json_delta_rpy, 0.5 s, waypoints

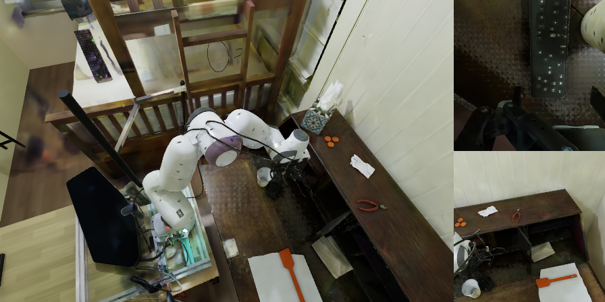R 588 39 91, -3 -5 -100, -59 81 -2, 76. Camera 116 -336 1182, 18 49 -85, 94 -35 0

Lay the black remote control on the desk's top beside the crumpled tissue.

{"arm": {"position": {"x": 9.5, "y": -3.8, "z": -5.6}, "rotation": {"roll": -0.3, "pitch": 0.1, "yaw": 0.6}}}
